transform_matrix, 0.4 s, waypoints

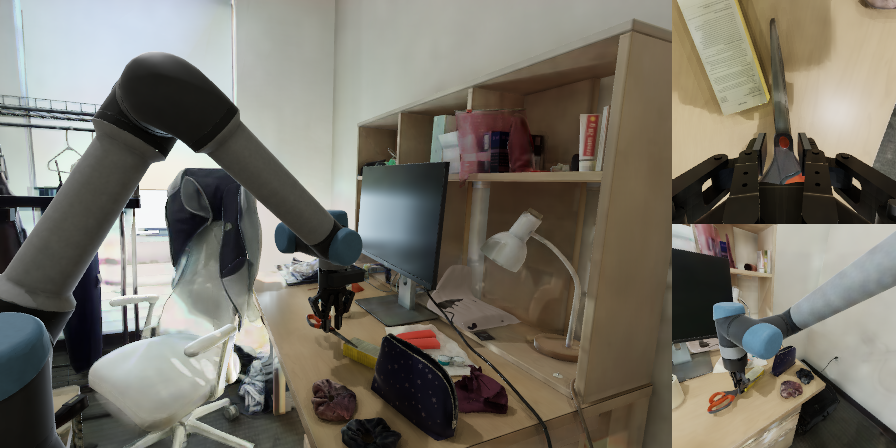R 590 213 77, 1 0 -100, -100 -1 -1, 28. Camera 155 -498 451, 52 84 -13, 85 -52 2
matrix: 0.014 -1.000 0.007 0.590 -1.000 -0.014 -0.002 0.213 0.002 -0.007 -1.000 0.077; gripper: 0.028

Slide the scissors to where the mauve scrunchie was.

matrix: 0.314 -0.949 0.002 0.652 -0.949 -0.314 0.000 0.238 0.001 -0.002 -1.000 0.090; gripper: 0.000
